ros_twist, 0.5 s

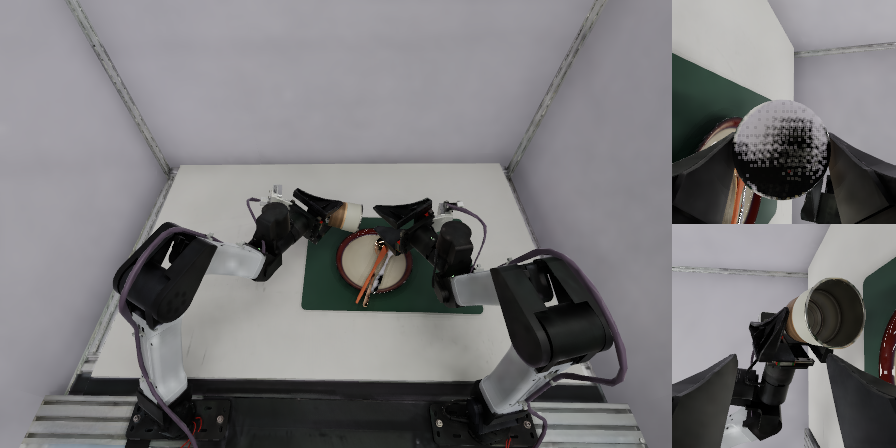R 393 -118 174, 82 58 -4, 1 -9 -100, 76. L 454 1 129, 83 -53 -17, 2 -28 96, 69. Camera -114 -34 796, 62 3 -78, 2 -100 -2

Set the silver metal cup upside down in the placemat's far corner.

right_twist: {linear: {x: -0.002, y: -0.107, z: -0.044}, angular: {x: -0.35, y: 0.12, z: 0.26}}
right_gripper: {position: 0.059}
left_twist: {linear: {x: 0.023, y: 0.014, z: -0.009}, angular: {x: 0.47, y: -0.08, z: -0.11}}
left_gripper: {position: 0.052}
